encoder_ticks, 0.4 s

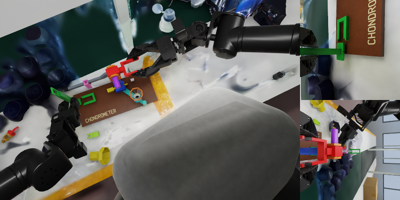R joints -71 -51 105 -93 -60 -21 36, 406 10 212, 0 96 -26, 100 0 0, 53. L joints 104 103 53 -127 -92 14 -50, 405 284 87, 70 1 -71, 0 100 0, 14. Camera 145 34 873, 19 -7 -98, -34 -94 0
1243,1467,3242,984,1365,1814,2463,53,3232,3223,2650,606,1004,2208,1482,14

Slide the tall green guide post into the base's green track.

1243,1467,3242,984,1365,1814,2463,12,3242,3236,2648,617,1001,2222,1481,0
